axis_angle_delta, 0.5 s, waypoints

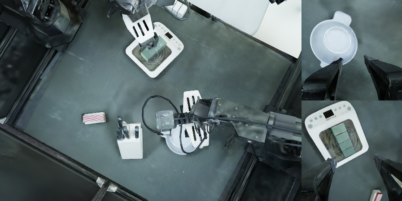R -58 -94 175, -6 36 -93, 62 75 24, 63. L 108 133 123, 17 -7 -98, -81 -58 -10, 35. Camera 152 27 778, -8 -4 -100, -47 88 0

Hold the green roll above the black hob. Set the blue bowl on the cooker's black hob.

right position: -3.0 0.9 -5.8; rotation: -0.70 -0.26 0.67 28.0
left position: -0.7 0.3 -2.2; rotation: 0.36 0.09 -0.93 12.8; gripper: 3.5
